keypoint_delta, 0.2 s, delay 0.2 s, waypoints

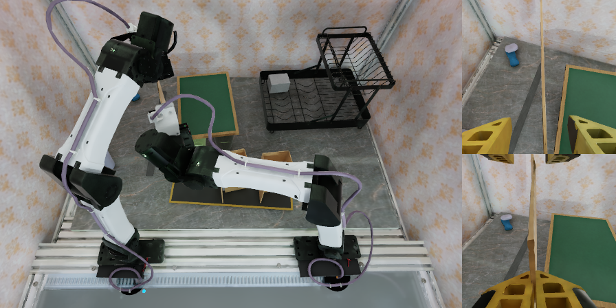R -168 548 407, -29 28 92, 95 -2 30, 2. L -219 491 552, -26 65 72, 94 1 33, 46. Camera 854, 0 87 49, 100 0 0

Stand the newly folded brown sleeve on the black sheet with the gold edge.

R500500500504500501496500498 L500495495502494506494494503
